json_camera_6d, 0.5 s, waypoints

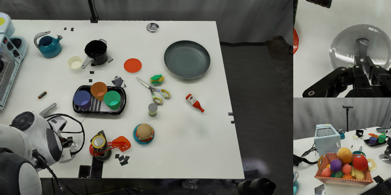R -363 222 947, 1 45 89, -96 25 -12, 13. Camera 974, 0 -45 -89
{"arm": {"position": [-0.363, 0.222, 0.947], "rotation": [0.281, 0.857, -0.432, -0.960, 0.254, -0.120], "gripper": 0.013}}

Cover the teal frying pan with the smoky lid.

{"arm": {"position": [-0.362, 0.201, 0.894], "rotation": [0.274, 0.849, -0.451, -0.962, 0.246, -0.121], "gripper": 0.000}}
